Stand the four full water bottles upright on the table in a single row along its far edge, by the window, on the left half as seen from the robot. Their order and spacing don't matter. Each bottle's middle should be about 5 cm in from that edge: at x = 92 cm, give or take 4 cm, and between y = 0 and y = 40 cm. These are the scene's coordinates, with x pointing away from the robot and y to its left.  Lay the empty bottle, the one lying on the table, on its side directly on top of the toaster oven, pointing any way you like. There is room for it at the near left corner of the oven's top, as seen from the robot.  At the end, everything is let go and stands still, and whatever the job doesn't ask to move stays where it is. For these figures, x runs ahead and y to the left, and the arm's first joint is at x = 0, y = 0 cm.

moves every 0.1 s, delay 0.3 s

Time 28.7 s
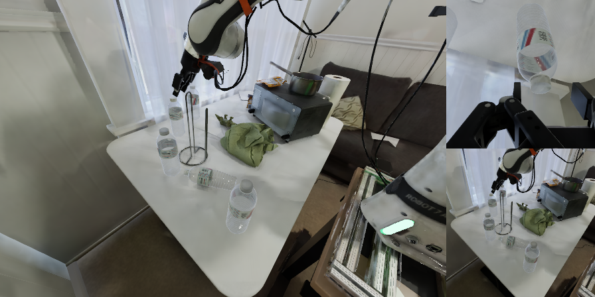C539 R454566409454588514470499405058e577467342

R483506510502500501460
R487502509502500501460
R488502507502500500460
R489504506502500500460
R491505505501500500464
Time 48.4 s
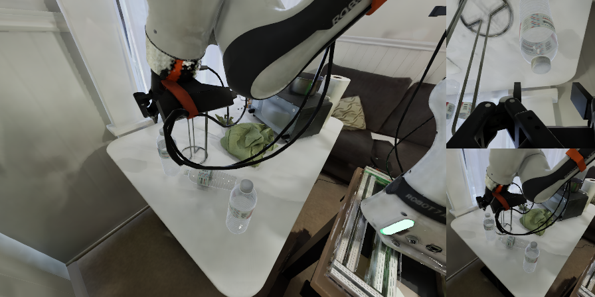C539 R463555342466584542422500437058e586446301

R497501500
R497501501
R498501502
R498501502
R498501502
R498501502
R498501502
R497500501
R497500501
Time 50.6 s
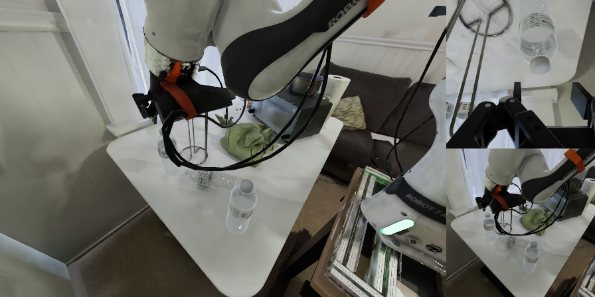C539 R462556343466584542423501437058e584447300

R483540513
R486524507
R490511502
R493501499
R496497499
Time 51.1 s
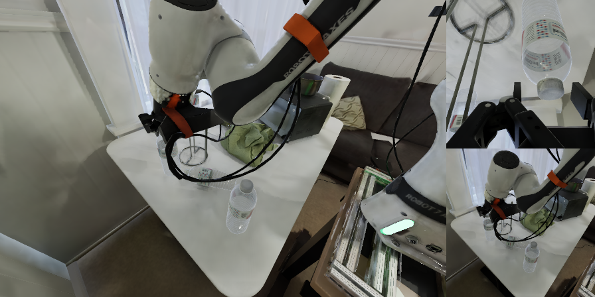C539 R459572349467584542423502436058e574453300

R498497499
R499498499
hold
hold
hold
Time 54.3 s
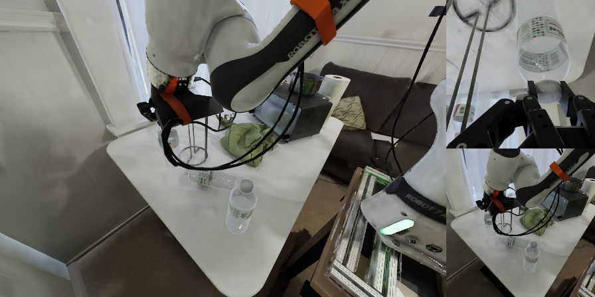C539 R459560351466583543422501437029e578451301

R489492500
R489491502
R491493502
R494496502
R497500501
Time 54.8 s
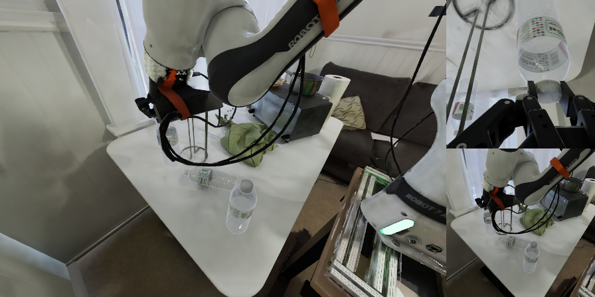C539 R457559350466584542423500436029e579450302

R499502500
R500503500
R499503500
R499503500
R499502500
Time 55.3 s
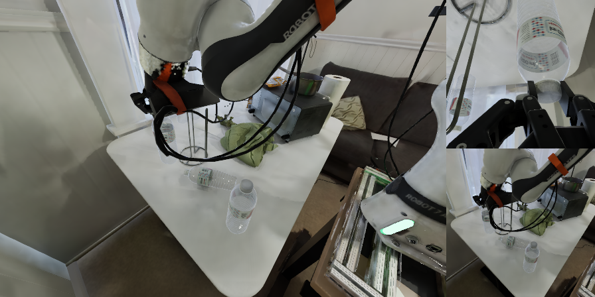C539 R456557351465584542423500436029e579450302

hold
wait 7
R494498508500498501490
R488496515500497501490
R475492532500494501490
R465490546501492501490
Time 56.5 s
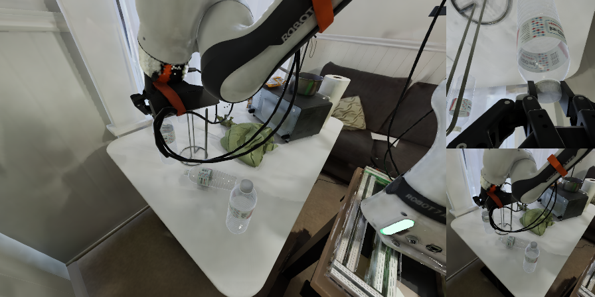C539 R456558351466584542423501436029e578451303

R456490561501489501490
R451491569502488501490
R451496574502487502490
R452500577502487502490
R457506578502487502490
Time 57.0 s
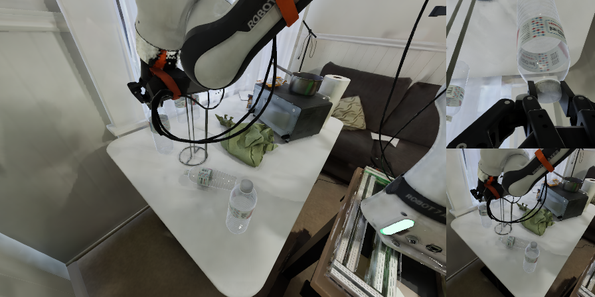C539 R447554366462584539429500430029e573456310

R460509579501487502490
R468511580501488502490
R474512581501489502490
R482512578501490502490
R487511573501491502490
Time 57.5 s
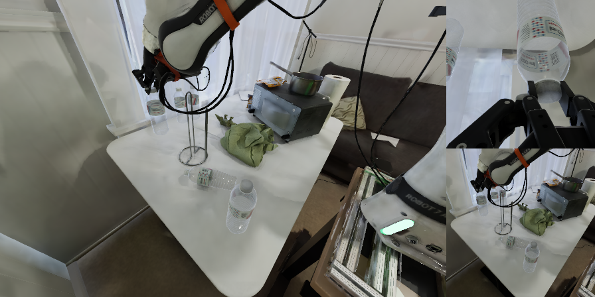C539 R435555395456583533440500420029e566469327

R491513563501492502490
R492514554500494502490
R491520539500495502490
R490525528500496502490
R489529515500497502490
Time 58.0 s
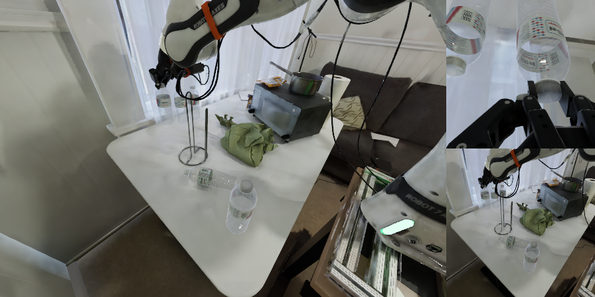C539 R435560423452583530448501414029e564485343

R489531506500497501490
R489525501
R489517500
R491509499
R494510498
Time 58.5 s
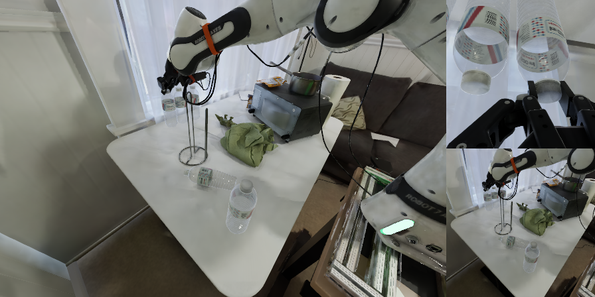C539 R435571430451583528450500413029e563496349

R495510497500499501529
R496510496500499500529
R496510496500499500529
R497510496500499500521
R497510496500499500512
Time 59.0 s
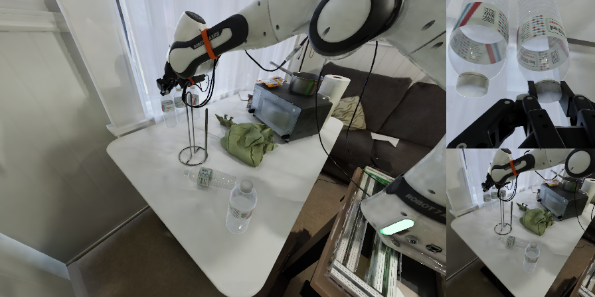C539 R433571431450582529451500413037e562500349

R498508497
R498504499
hold
hold
hold
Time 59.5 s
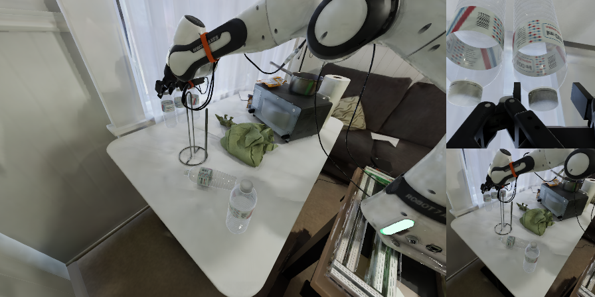C539 R432574430450582528451500413058e562501349

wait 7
R507490496
R513481493
R530471483500496500500
R548463473499492499500
R569462460498485498500
R587463449498481497500
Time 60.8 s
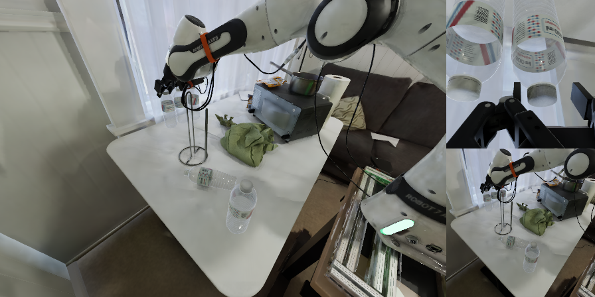C539 R432571430448580529452500412058e564496349

R598469438499477496500
R606482425499474493500
R608498412499472492500
R606504407501472492500
R600501410503472494500
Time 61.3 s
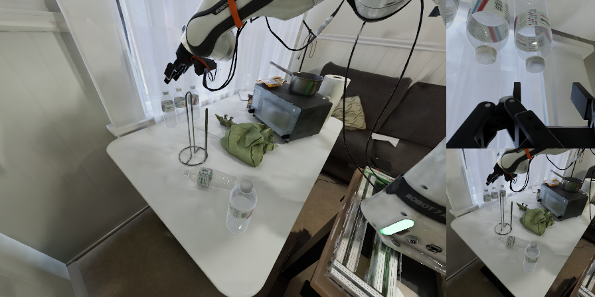C539 R449552423438577517471498404058e582473352

R596497414504473495500
R590499415505474494500
R587504414505474493500
R581511411505474492500
R576516409505475492500
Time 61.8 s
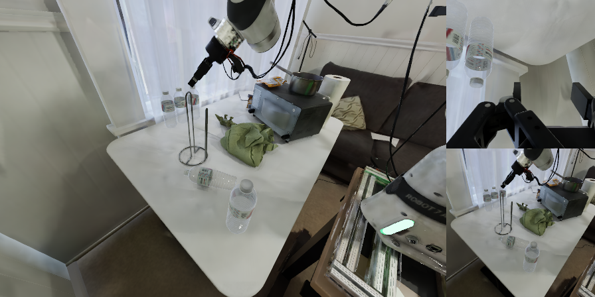C539 R476546395435576494505497400058e611454348

R570522408504475492500
R564526408504476492500
R557527406503476494500
R552524405502476495500
R549522403501476497500
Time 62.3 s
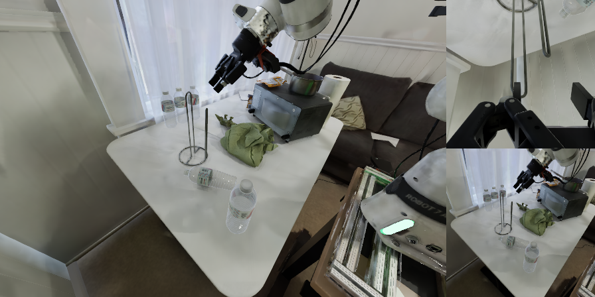C539 R497543364440577478535500406058e633446338

R548521403500476497500
R547522404500477497500
R546524406500477497500
R542526416501480497500
R539528426501482497500
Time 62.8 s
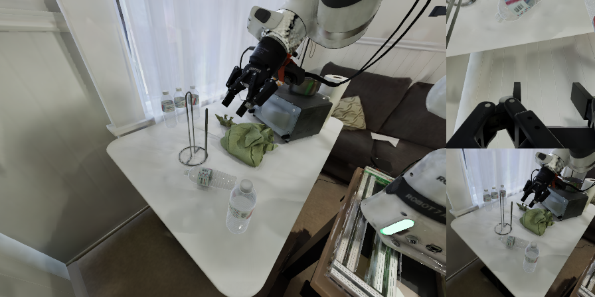C539 R509545332449577463560501420058e646447336

R532530445502487497500
R525531459502490497500
R519528474503493497500
R516525484503496496500
R514522490503497496500
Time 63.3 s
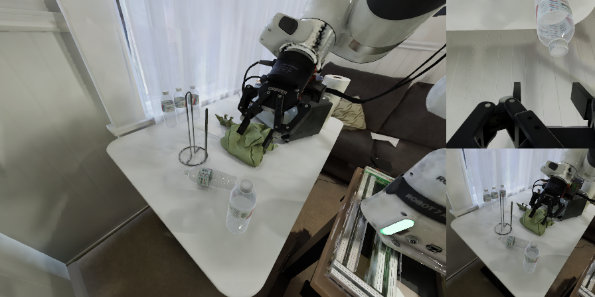C539 R518549308456576452574501433058e652450339

R513521494503498496500
R513521494503498496500
R513521494503498496500
R511519495503498497500
R507515497502499497500
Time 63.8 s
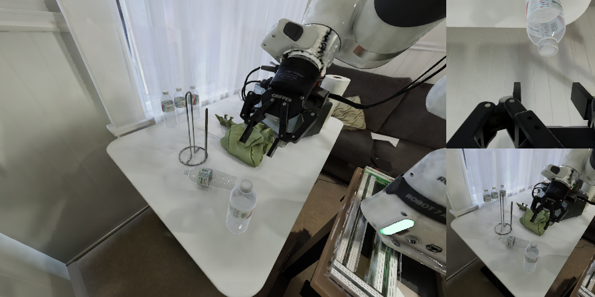C539 R519550305457577452576501435058e651451339

R503509500
R500504501
R499501502
R498499502
R498498501
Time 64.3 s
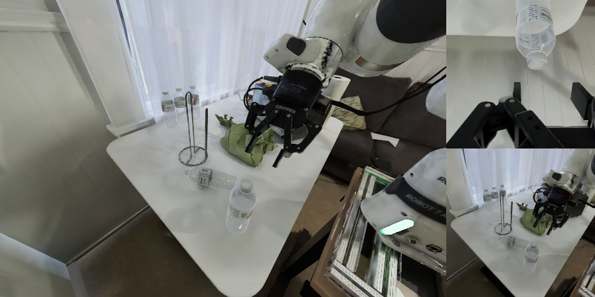C539 R522555304461579452577500436058e651451339

R498498501
R498498501
R498498500
hold
hold
hold
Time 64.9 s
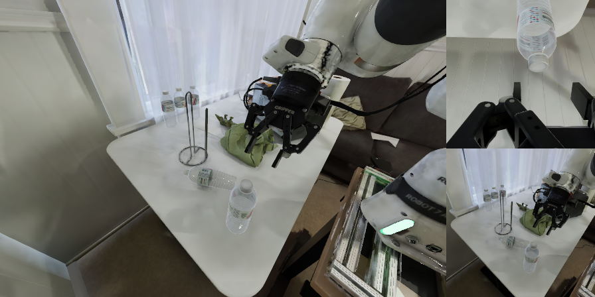C539 R522555304461579453577500436058e650450339

hold
hold
R497509497500493500500
R494519494500486500500
R489533488500479500500
R485545485501476500500
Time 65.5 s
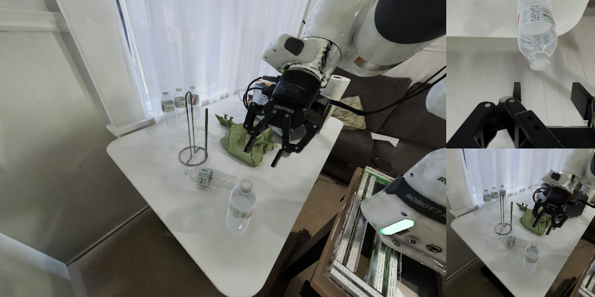C539 R521555304461579452577500436058e646450341

R486543486501481500500
R488537488502486500500
R492522494501492501500
R496511497501496502500
R499504500
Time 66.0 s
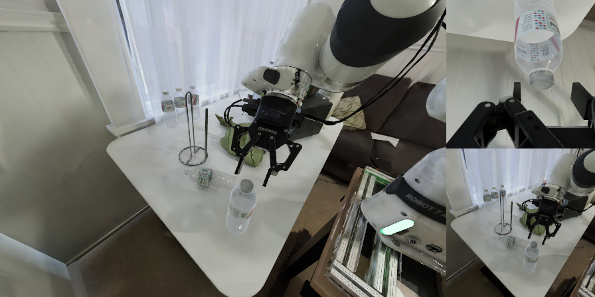C539 R517569299473579445589498454058e632452348

R501502500
R502502499
R503502499
R503502499
R503502499
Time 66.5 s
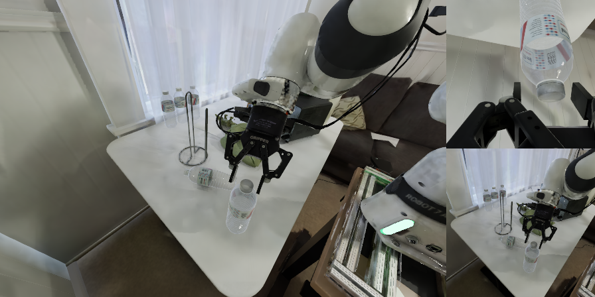C539 R516571298474580445590500457058e625452349

R503502498
R503502498
R502501499
hold
hold
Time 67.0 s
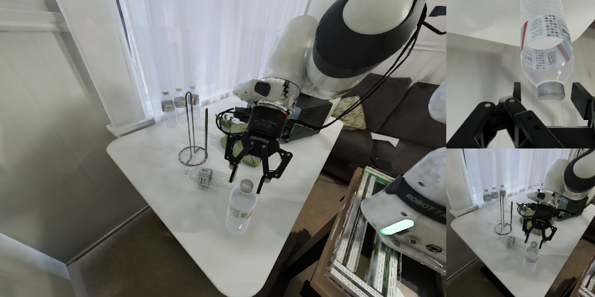C539 R516571298474579445591501458058e625452349

hold
hold
R500499500500500500460
R500499500500500500460
R500499500500500500460
R500499500500500500460
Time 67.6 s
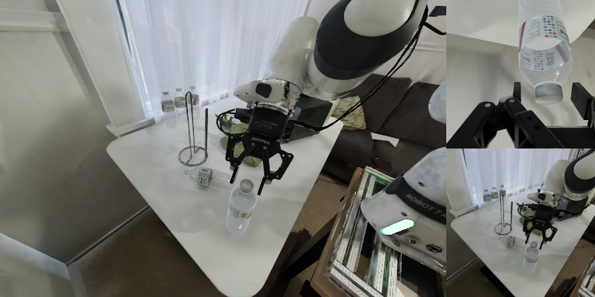C539 R516571298474579445591500458055e625452348

R500499500500500500464
R501500500500500499470
R501500500500500499471
R501500500500500499471
hold
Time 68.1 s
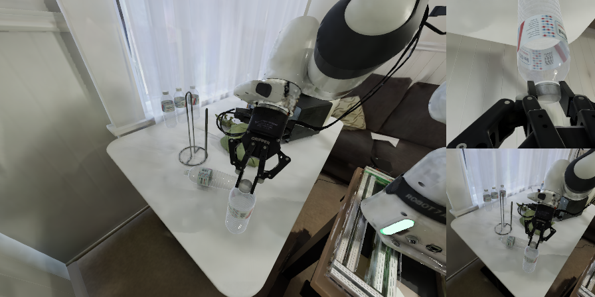C539 R516571298474579445591501458029e626451348

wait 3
R501496500
R501491501
R499480501
R497468501499501500490
R488460505499503501490
R480456510499505502490
R480464509499504502490
R483472506498503502490
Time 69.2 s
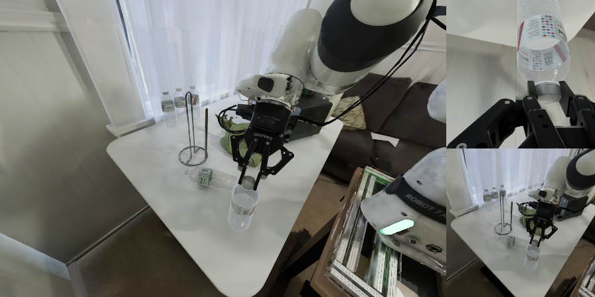C539 R517567299475580445590499457029e629450346

R488480502
R491484499
R492485499
R492485499
R492485499
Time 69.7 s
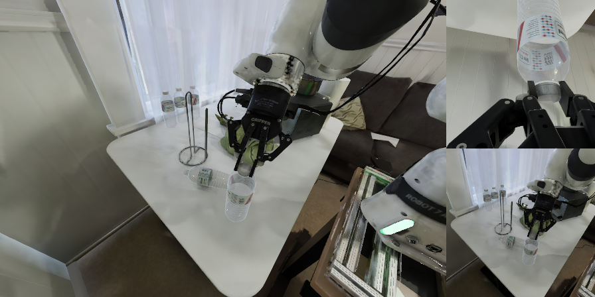C539 R515562301473580446589499454029e632449344

R494488498
R497492498
R500496499
R501500499
hold
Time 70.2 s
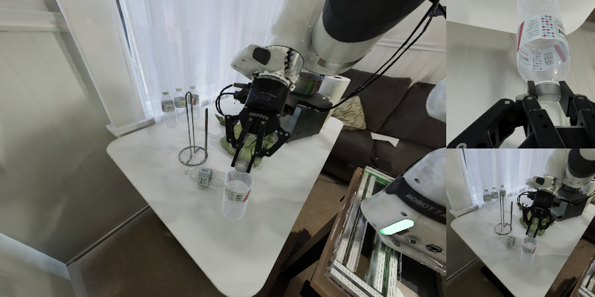C539 R512558301471579445589500454029e633450345

R501503500
R501503500
R501503500
R493500506501503500490
R484498513501505500490
R466493528501511500490
R449489541501516500490
R435486552502520500490
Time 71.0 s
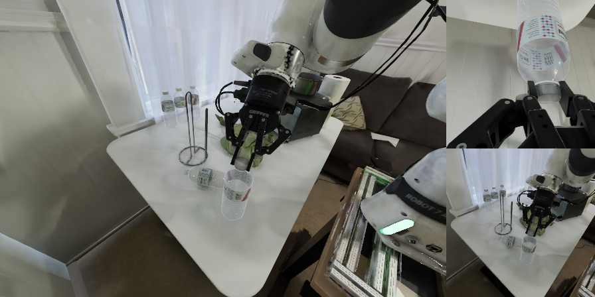C539 R512557301471578445588499453029e632451347

R426485557502522500490
R422485560502524500490
R421485561503524500490
R421485563503525500490
R422484564504525501490
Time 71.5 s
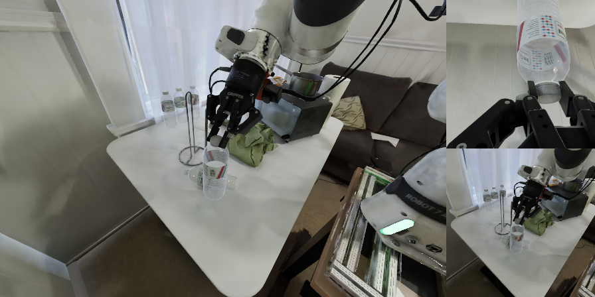C539 R494552318460577451576498435029e624451347

R423485566504525501490
R424484567504525501490
R426485569503526501490
R427485571503526502490
R429487573504526502490
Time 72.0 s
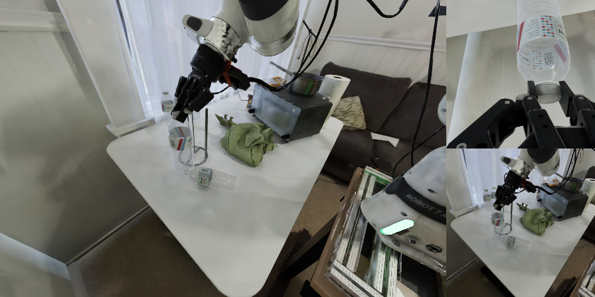C539 R468550339448578464554497416029e607453346

R429489574503525503490
R430495576503525503490
R431499578502525503490
R436504582502524504490
R439507585502524504490
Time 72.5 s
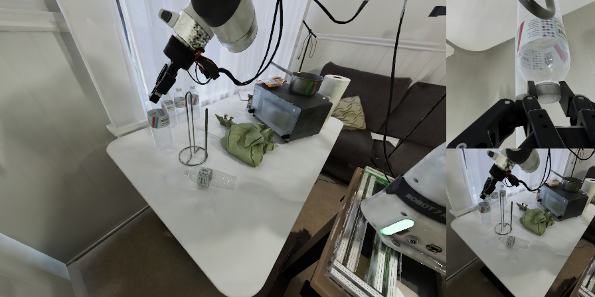C539 R446549363441579484525498403029e589460345

R447510588503523504490
R452512589503523504490
R459515582504520504490
R464516576504518503490
R470519562504514503490
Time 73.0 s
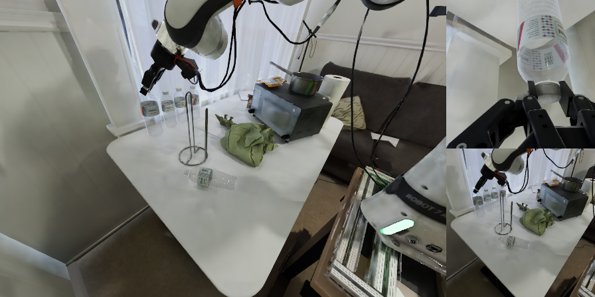C539 R430556391439579502495498400029e573475346

R474521550504511503490
R478520534504507504490
R481519523504504504490
R484511515504502503490
R487506512504501502490
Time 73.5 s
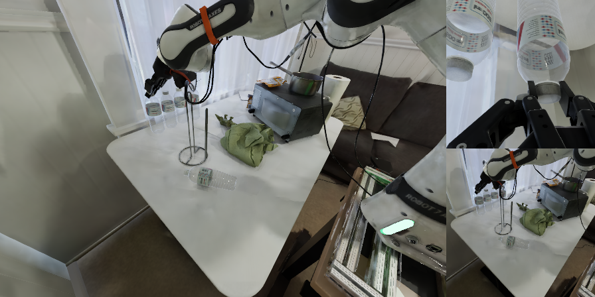C539 R424569411440579513477498403029e564493348

R492507510504501501490
R495507509504500501490
R497507507504500500529
R498507507504500500529
R498508506504500500529
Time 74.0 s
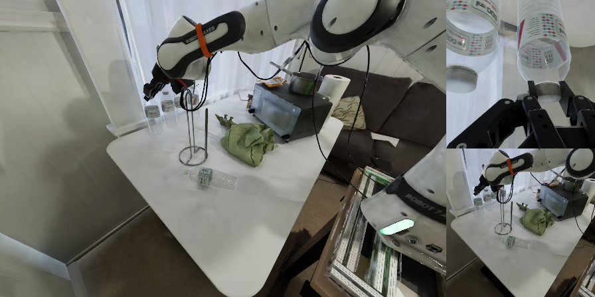C539 R421571413438577514475498403029e561501348

R498506507504500500521
R498504506504500500512
R498501504
R499500502
hold
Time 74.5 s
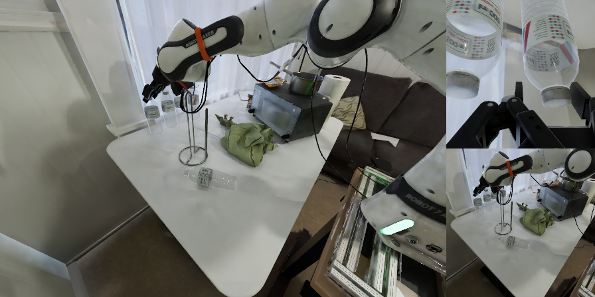C539 R421573414438577516475499403058e560503348

R501500502
R502501501
R502501501
hold
hold
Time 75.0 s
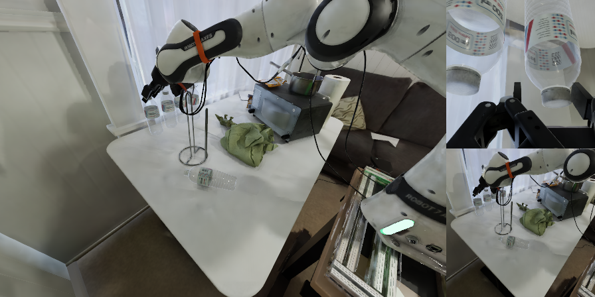C539 R420573415438577517475501403058e560503347

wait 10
R507493497
R514485495
R520473485499499497500
R526461475498498495500
R526449454497497492500
R525440437496496489500
R528443420495497485530
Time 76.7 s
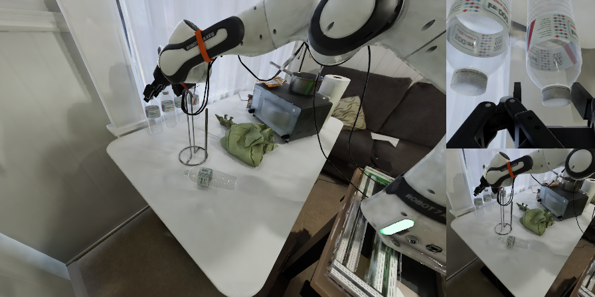C539 R423571415439577518475502403058e562497347

R532448410494498483530
R539459408495499483527
R546468409496500483518
R554479414497501484509
R559486417497502484500
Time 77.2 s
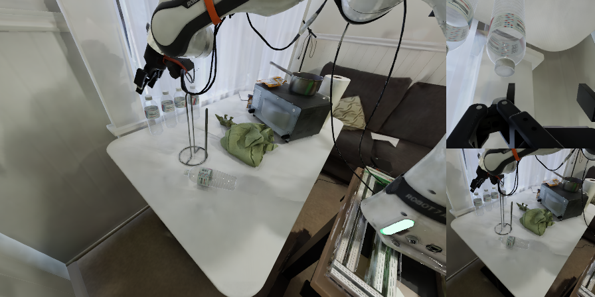C539 R427554391448585510481501402078e567476339

R565493420497503484500
R569497423498503485500
R575503429498504485500
R579508434498504485500
R583514444498504485500
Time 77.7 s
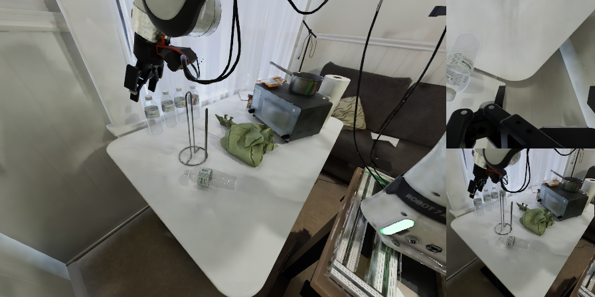C539 R442553362464593506482499402088e575459327

R585518451498503485500
R587523460498503486500
R587527466498503486500
R583530472498504487500
R578531477497504488500
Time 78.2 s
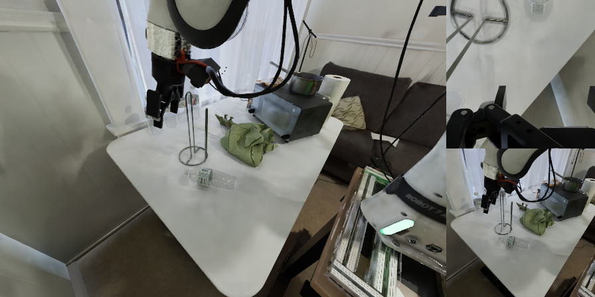C539 R468563343482598503481500402088e584449319

R565529483498504490500
R553527487498503492500
R534521490499503496500
R521515492
R509506494
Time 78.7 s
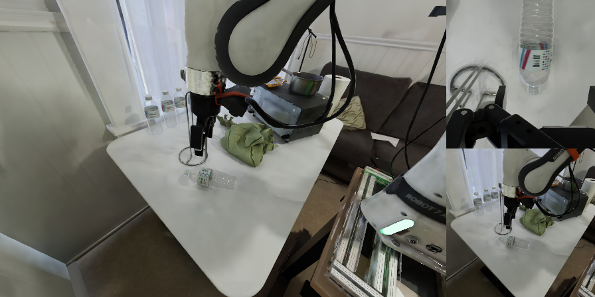C539 R494579337499600500479500402088e589446316

R502499495
R498495496
R497494496
R497494496
R497494496
